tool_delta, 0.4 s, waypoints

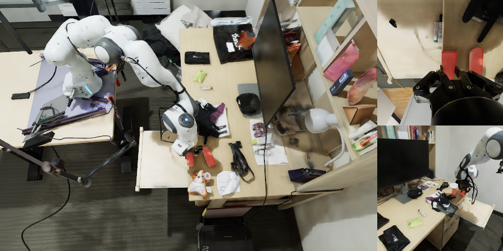R 25 1240 430, 6 99 -11, 100 -5 7, 39. Camera 1275, 1 90 44, 100 -1 0

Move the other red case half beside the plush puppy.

R498511513507499504461
